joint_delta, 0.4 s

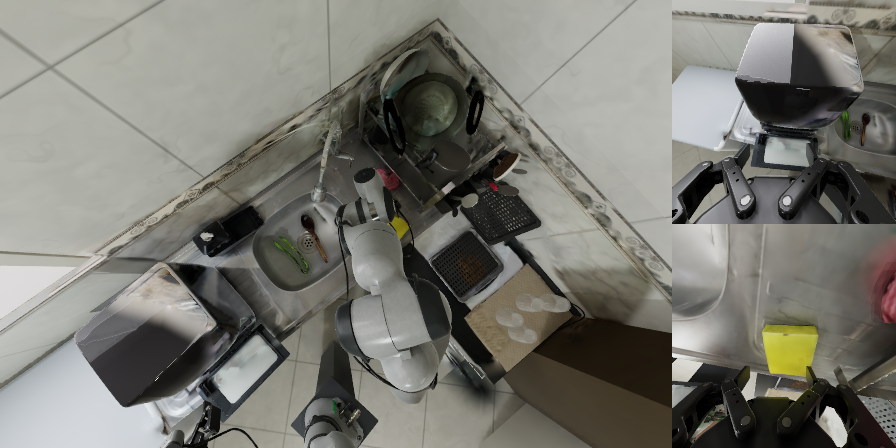R joints 14 24 -50 -135 0 127 -42, 277 -504 184, -49 -2 -87, 8 -100 -2, 90. L joints 4 -64 6 -158 4 124 7, 352 269 543, 51 3 -86, 1 -100 -3, 90. Camera 325 -225 1315, 11 -12 -99, -75 -66 0

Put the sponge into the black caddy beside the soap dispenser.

R488528507529507492496500
